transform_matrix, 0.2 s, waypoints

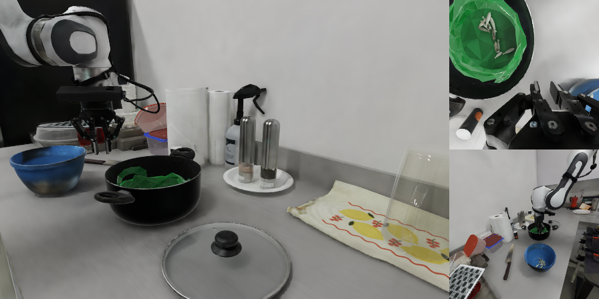R 513 146 145, 0 -1 -100, -84 54 -1, 25. Camera 239 -596 368, 68 68 -29, 71 -70 2
matrix: -0.535 -0.845 0.004 0.513 -0.845 0.535 -0.006 0.146 0.003 -0.006 -1.000 0.145; gripper: 0.025

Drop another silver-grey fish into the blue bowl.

matrix: -0.498 -0.867 -0.002 0.535 -0.867 0.498 0.001 0.104 0.001 0.002 -1.000 0.148
